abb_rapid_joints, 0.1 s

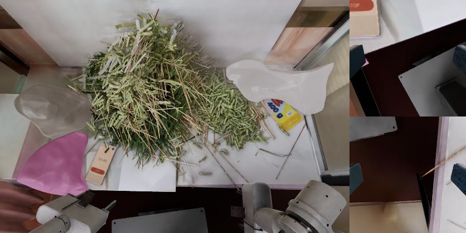R joints -67 58 62 -108 41 111 -43, 331 -355 89, 0 -1 -100, 98 -20 0, 94. L joints -99 -107 137 -94 11 96 -18, 423 133 75, 26 -14 -96, -46 -89 0, 94. Torso joints 283. Base. Camera 434 -164 776, 35 -1 -94, -13 -99 -3
T_ROB_R: MoveAbsJ [-66.6,57.6,62.2,-108.4,41.4,111.4,-43.2], vmax, fine, tool0;
T_ROB_R: g_MoveTo 94.0;
T_ROB_L: MoveAbsJ [-99.0,-107.2,137.1,-94.1,10.7,96.5,-18.2], vmax, fine, tool0;
T_ROB_L: g_MoveTo 94.0;
Set_torso [283.1];
Set_base [0.0,0.0,0.0];

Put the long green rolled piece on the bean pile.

Set_base [9.7,1.7,0.2];
